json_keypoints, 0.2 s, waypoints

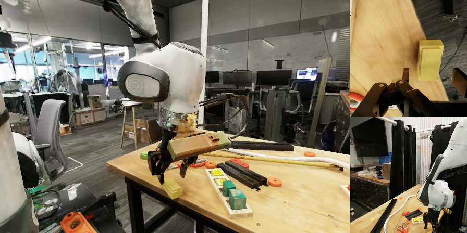R 362 72 43, 6 25 -97, -97 24 0, 57. Camera 61 -304 315, 63 75 -20, 76 -65 -3
{"arm": {"points": [354.8, 41.7, 158.6, 399.7, 62.5, 42.6, 324.4, 80.8, 42.6]}}

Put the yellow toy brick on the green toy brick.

{"arm": {"points": [354.8, 41.7, 152.1, 399.8, 62.7, 36.1, 324.1, 80.9, 36.2]}}
